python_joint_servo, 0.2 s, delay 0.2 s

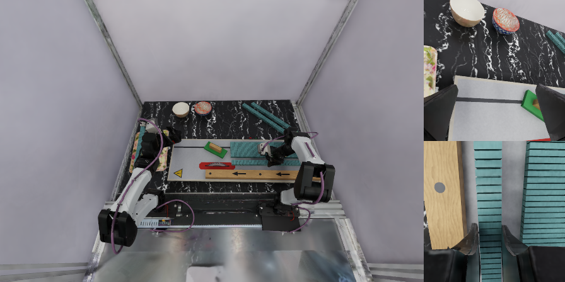R joints -8 81 54 -66 -34 -100, 223 -268 98, 3 55 -83, 100 2 6, 27. L joints -8 47 31 2 1 -26, 315 250 221, 96 -13 -24, -2 -90 43, 100. Camera -219 7 979, 54 3 -84, 3 -100 -2
right.servo_j([-0.133, 1.412, 0.947, -1.157, -0.593, -1.748])
right.gripper.move(0.027)
left.servo_j([-0.136, 0.815, 0.538, 0.033, 0.011, -0.449])
left.gripper.move(0.100)

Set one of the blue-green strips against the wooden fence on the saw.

right.servo_j([-0.131, 1.418, 0.931, -1.130, -0.591, -1.743])
right.gripper.move(0.012)
